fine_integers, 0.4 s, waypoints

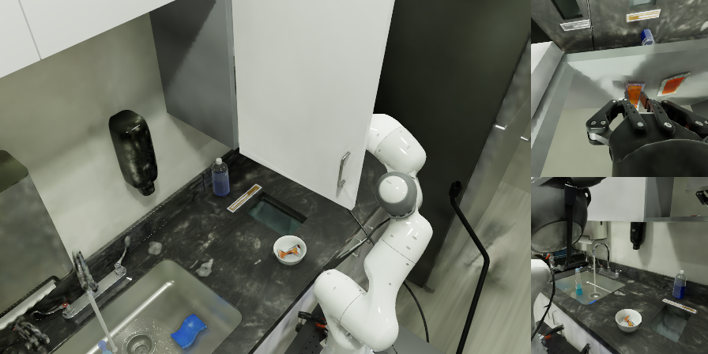R 588 -473 509, 67 -13 -73, 20 98 1, 34. Camera -178 678 1419, 41 -59 -70, -82 -57 0
58831,-47334,50886,2490,23746,-812,3352

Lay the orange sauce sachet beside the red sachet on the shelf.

59285,-48017,50539,2885,23505,-1208,0
